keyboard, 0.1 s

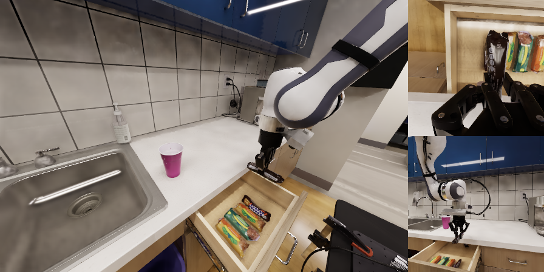R 236 321 394, 2 100 -3, -72 -1 -70, 27. Camera 553, 1 42 91, 100 -3 0

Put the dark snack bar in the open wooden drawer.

> d4 f13 e1 x1
